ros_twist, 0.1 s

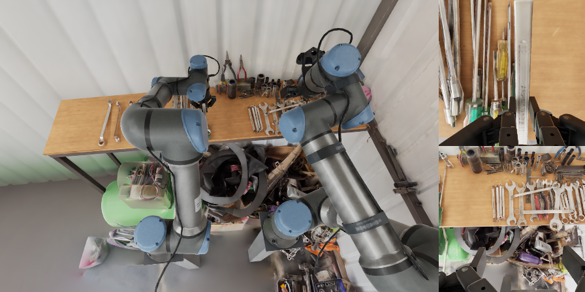R 375 -316 419, 46 -3 -89, -2 -100 2, 88. L 626 31 97, 0 0 -100, 3 -100 0, 18. Camera -177 7 1050, 51 -3 -86, -10 -99 -2

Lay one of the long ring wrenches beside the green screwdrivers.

right_twist: {linear: {x: 0.000, y: 0.000, z: 0.000}, angular: {x: 0.00, y: 0.00, z: 0.00}}
right_gripper: {position: 0.088}
left_twist: {linear: {x: 0.040, y: -0.079, z: -0.080}, angular: {x: 0.00, y: 0.03, z: -0.07}}
left_gripper: {position: 0.000}
